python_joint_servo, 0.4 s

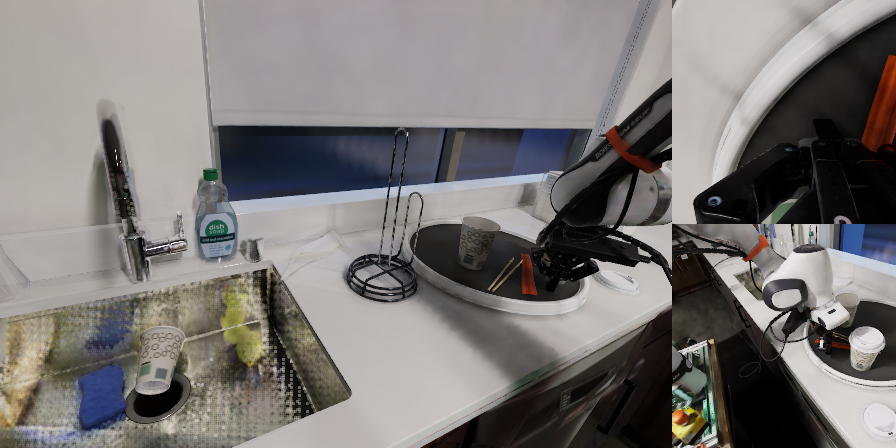R joints 7 17 -23 -135 7 158 23, 521 -170 33, 11 -10 -99, 70 71 1, 0. Camera 112 534 421, 85 -34 -40, -34 -94 7
arm.servo_j([0.117, 0.293, -0.398, -2.350, 0.126, 2.761, 0.403])
arm.gripper.move(0.000)

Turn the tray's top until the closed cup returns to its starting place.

arm.servo_j([0.067, 0.352, -0.379, -2.307, 0.155, 2.775, 0.352])
